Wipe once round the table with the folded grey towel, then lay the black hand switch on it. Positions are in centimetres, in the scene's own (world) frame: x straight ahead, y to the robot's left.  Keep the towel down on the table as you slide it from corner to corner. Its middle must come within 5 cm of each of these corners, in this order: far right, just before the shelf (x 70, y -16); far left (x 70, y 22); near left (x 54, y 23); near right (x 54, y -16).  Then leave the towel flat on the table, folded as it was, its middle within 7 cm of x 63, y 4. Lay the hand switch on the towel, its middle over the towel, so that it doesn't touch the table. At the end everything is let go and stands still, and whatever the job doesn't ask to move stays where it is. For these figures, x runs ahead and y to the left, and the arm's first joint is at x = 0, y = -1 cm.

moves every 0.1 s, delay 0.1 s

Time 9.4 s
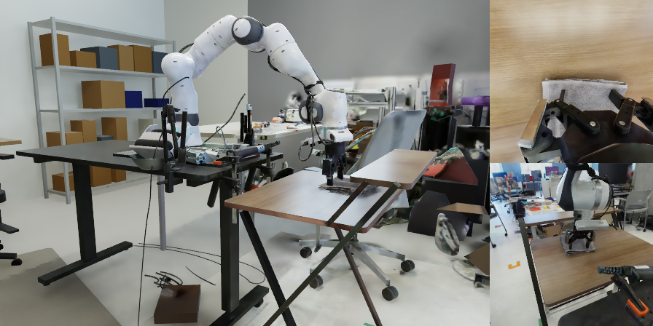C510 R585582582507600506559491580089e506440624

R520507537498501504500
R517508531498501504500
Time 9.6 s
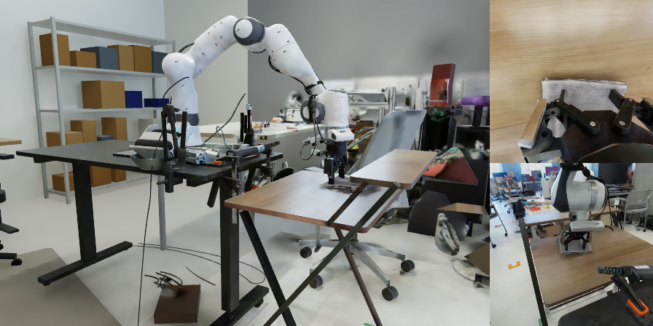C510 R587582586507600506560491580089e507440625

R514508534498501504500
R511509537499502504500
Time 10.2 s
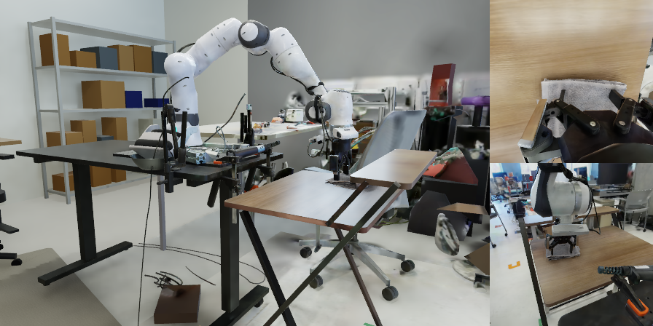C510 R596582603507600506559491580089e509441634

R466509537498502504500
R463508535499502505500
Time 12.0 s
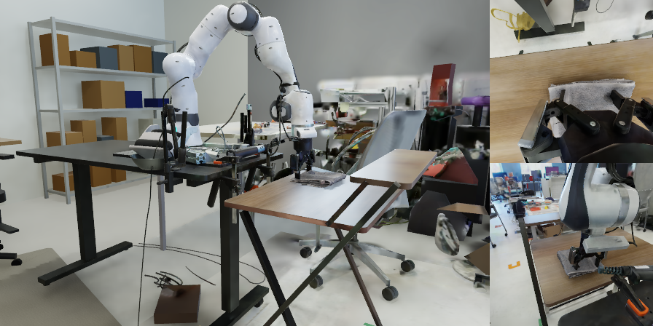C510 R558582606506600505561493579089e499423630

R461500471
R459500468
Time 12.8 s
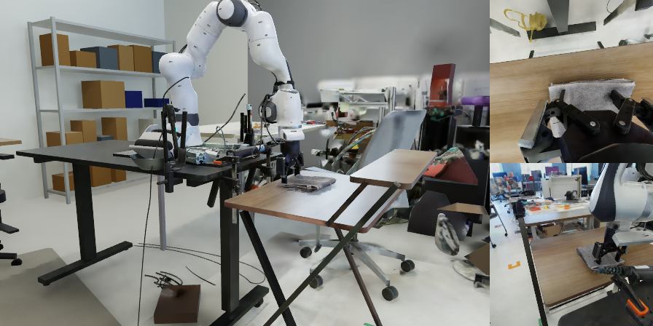C510 R543582586506600505561493579089e493421617

R463501471
R461500469
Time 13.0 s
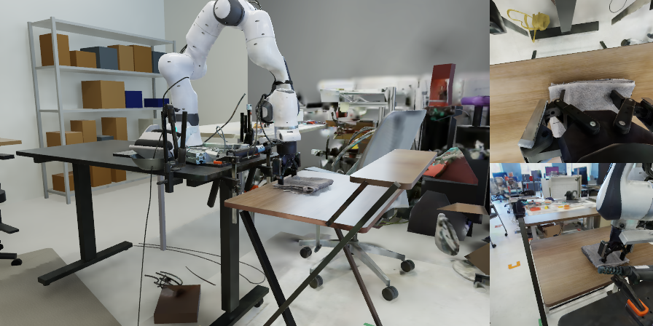C510 R539582581506600505562493579089e491421614

R465500475
R464500474
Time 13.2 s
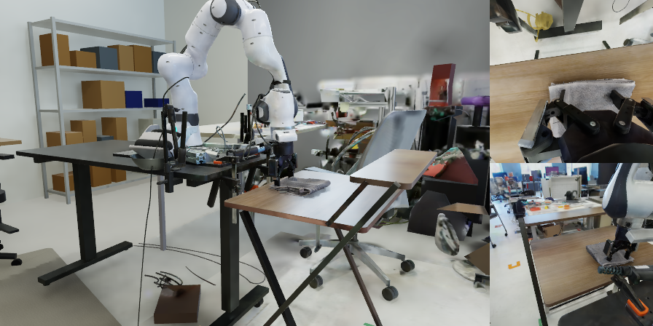C510 R535582576506600504562493578089e489421611

R464500473
R462501470
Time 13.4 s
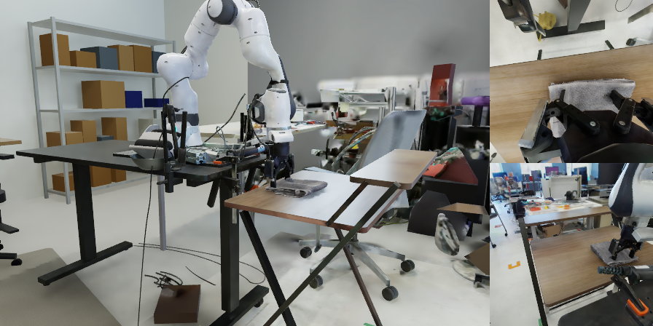C510 R531582571506600504562493578089e487421609

R467501476
R466501474
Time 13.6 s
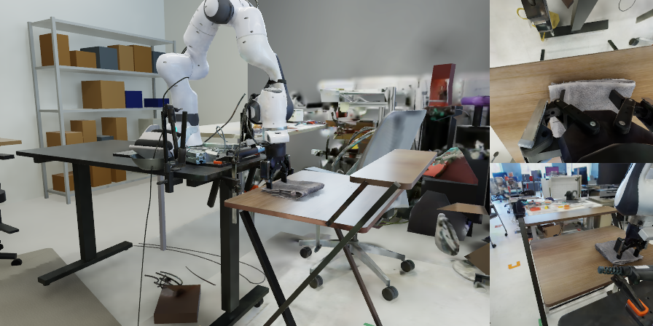C510 R527582566506600504562493579089e485421606

R467501473501498502500
R465501469502498502500
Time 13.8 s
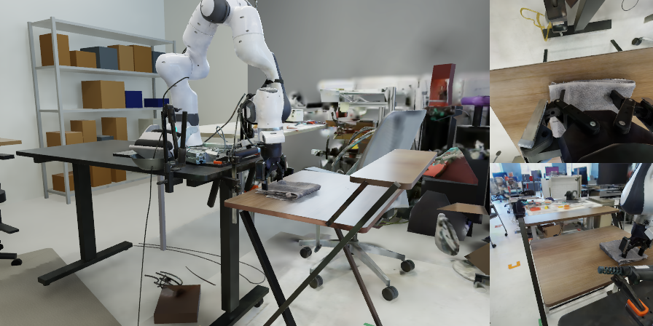C510 R523582561506600503562494579089e483421603

R470501474502498502500
R470502473502498503500
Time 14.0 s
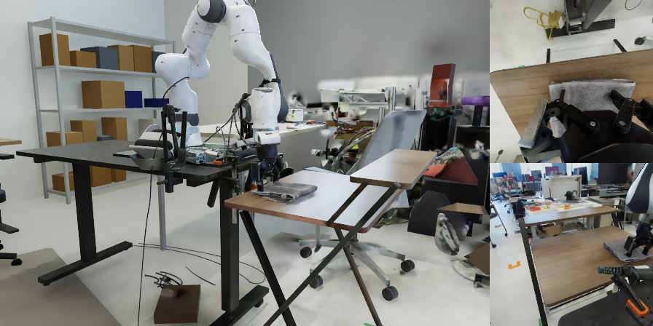C510 R519582556506600503562494579089e480421601

R471503471502498503500
R470505468503498503500
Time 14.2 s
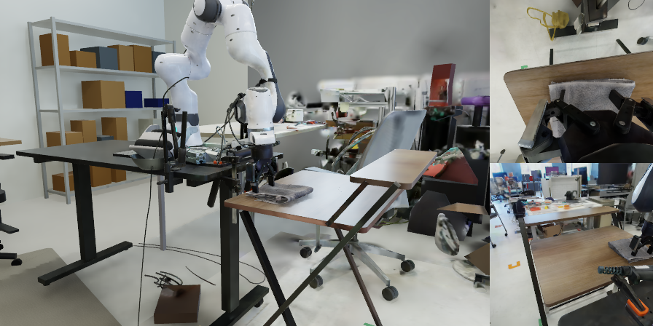C510 R515582552506600502562494579089e478421598

R474507473503498502500
R495508489503498502500
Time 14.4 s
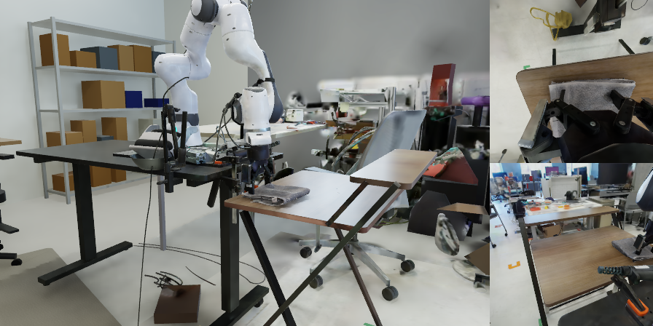C510 R511582547506600503562494579089e476422596

R516509506502498502500
R532509522502498503500
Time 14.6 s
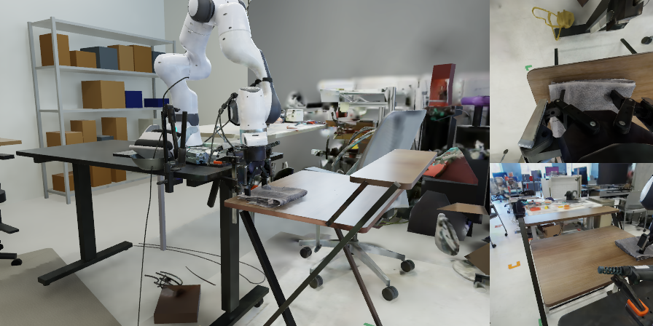C510 R510582544506600503562494578089e475422595

R540509532502498503500
R542509538503500503500
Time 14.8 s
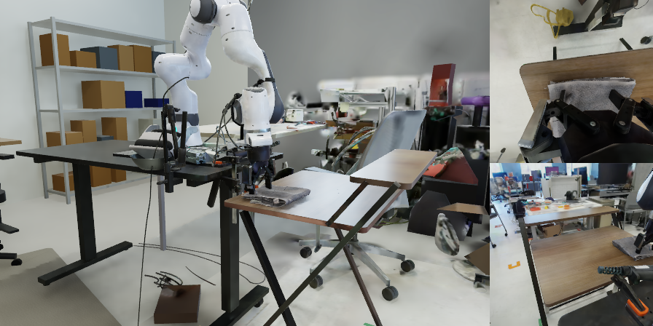C510 R515582545507600503560494580089e477423596

R539509538503501503500
R536509537502501503500
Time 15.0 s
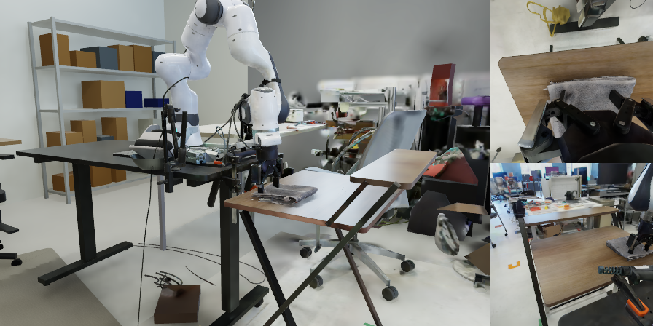C510 R522582550507600503559494580089e480423599

R535509536502502504500
R535509536502502504500
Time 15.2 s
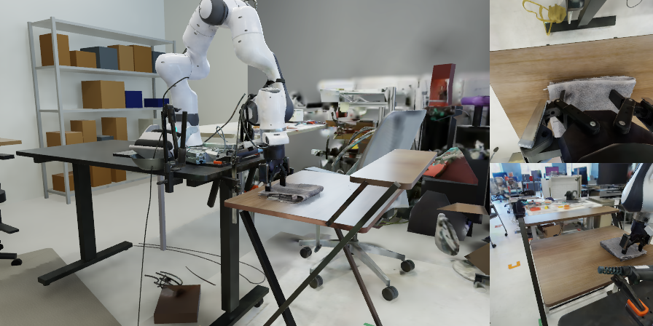C510 R528582555507600503559493580089e483424601

R534509536502502504500
R531509533502502504500
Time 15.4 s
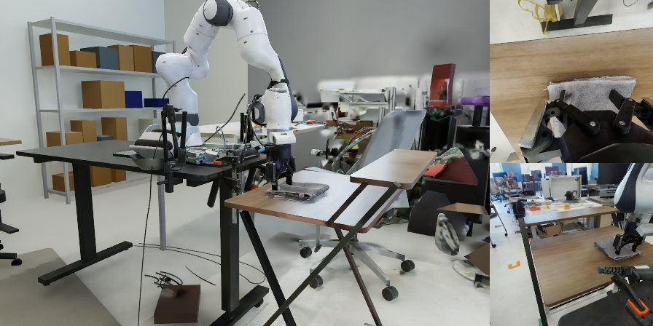C510 R533582559507600503559493580089e486424604

R521509525502502504500
R516509521502502504500
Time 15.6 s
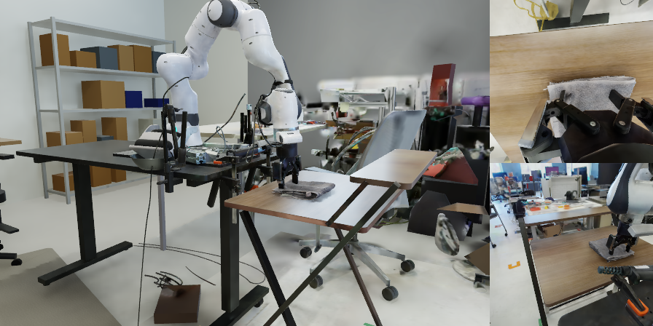C510 R540582564507600503559493581089e489424607

R512510519502502504500
R511509518502502504500
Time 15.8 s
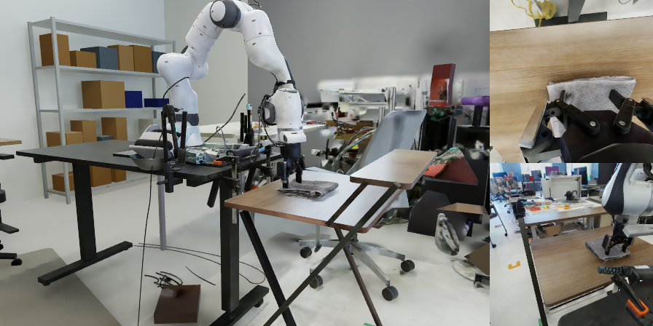C510 R542582566507600503559493581089e490425608

R510509517502502504500
R508509516502502505500
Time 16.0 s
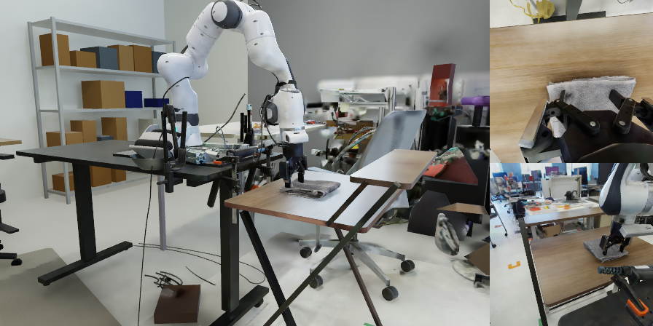C510 R545583569508600503559493581089e491425610

R506510514502502505500
R505510513502502505500
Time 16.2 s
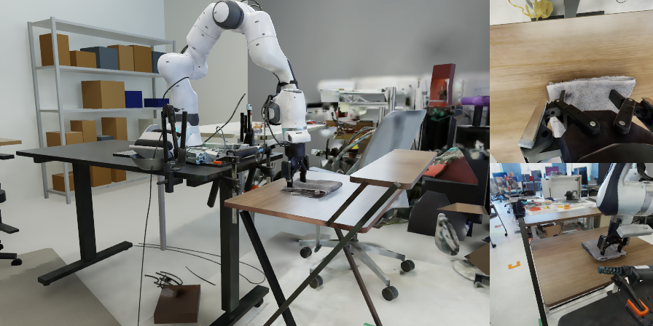C510 R547583570508600503559493580089e492425611

R504510512502502504500
R503510512502502504500
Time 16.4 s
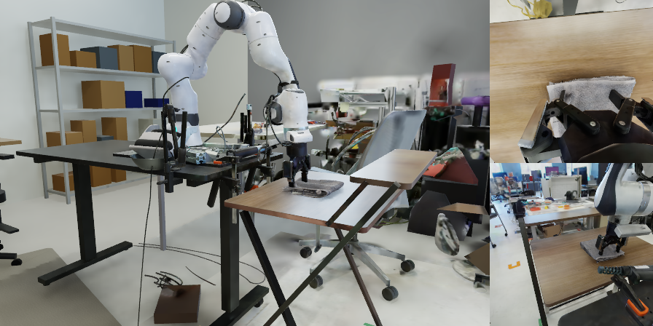C510 R549583571507600503559493580089e493426611

R503510512502502504500
R501509511502502504500
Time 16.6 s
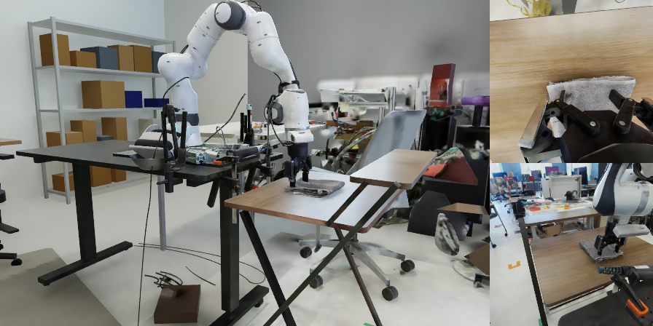C510 R550583572508600503559493580089e493426612

R499509510502502504500
R498509509502502504500
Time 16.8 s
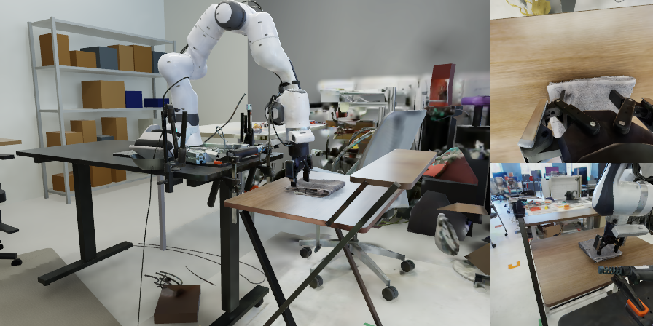C510 R550583572508600503559493580089e494426612

R497509508502502504500
R500500500500500500500
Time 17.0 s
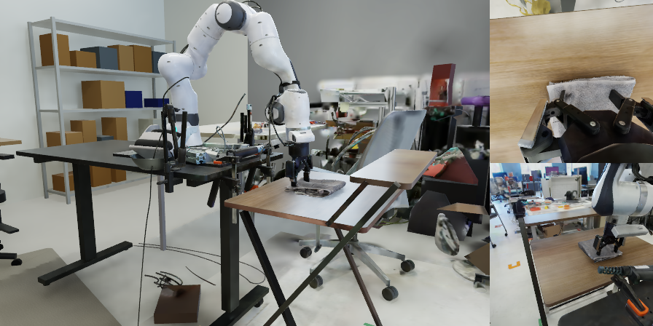C510 R551583572508600503559493580089e494426612

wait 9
R499487501
R498473501
R496464503501507501500
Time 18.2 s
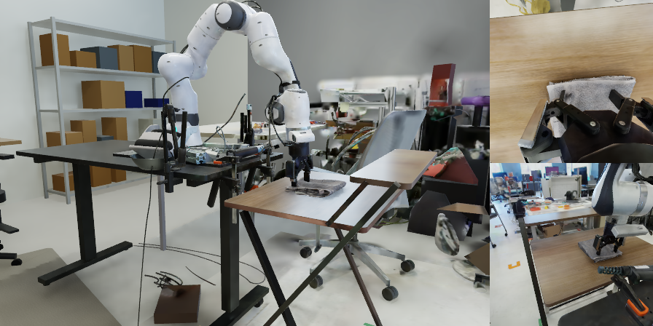C510 R551582572508600503559493580089e493426612

R491458507503514502500
R483457513504521503500
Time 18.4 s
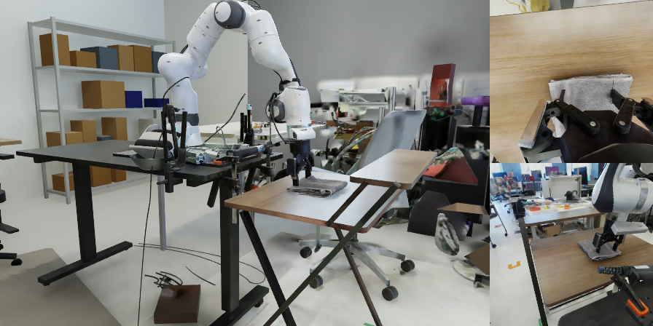C510 R552579571509600502561492579089e492424613

R477458518505524503500
R473461524506527503500
